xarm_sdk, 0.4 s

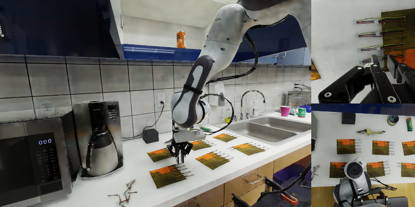R 451 155 49, 3 2 -100, 17 98 2, 21. Camera -46 487 424, 91 -39 -13, -40 -91 -5
arm.set_servo_cartesian([451.3, 155.0, 49.5, 178.8, 1.3, 170.1])
arm.set_gripper_position(201)

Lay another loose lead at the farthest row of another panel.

arm.set_servo_cartesian([452.0, 219.5, 46.8, 180.2, -0.2, 185.7])
arm.set_gripper_position(197)
